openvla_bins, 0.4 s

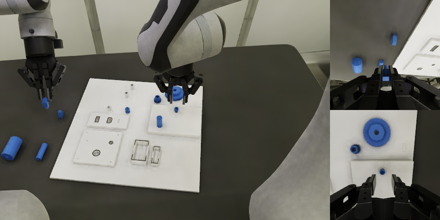R 36 -35 872, 1 69 72, 99 7 -8, 30. L -335 -43 858, 8 99 13, 99 -9 6, 11. Camera 702, 0 -67 -74

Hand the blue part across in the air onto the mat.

128 130 130 128 128 128 89 101 143 139 127 146 147 0
